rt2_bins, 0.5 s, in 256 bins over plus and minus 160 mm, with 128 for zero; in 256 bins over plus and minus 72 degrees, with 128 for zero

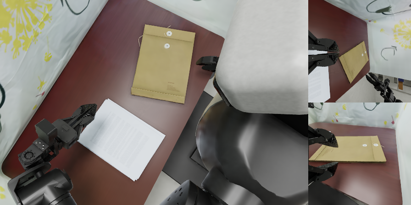R 182 -196 80, 68 29 -67, -60 -30 -74, 45. L 397 196 183, -1 -88 -48, -100 2 0, 0. Camera 158 168 920, 10 -14 -98, -81 -59 0

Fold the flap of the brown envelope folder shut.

0 127 128 130 128 128 128 131 128 128 128 128 128 128 255
